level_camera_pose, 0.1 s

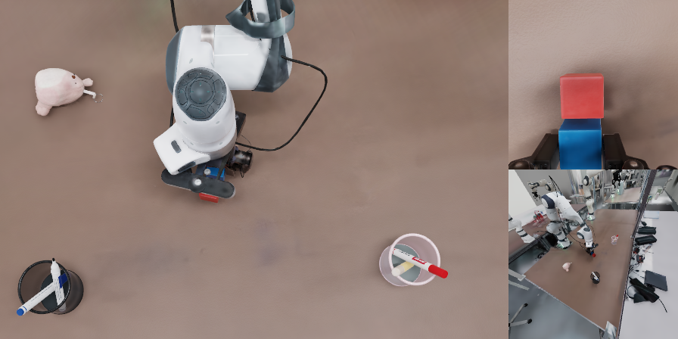R -73 1072 312, 0 100 0, -97 0 23, 36. Camera 1095, 0 96 27, 100 0 0
R482768328500600500403500523036

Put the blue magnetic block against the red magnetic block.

R481768327500600500403500523000
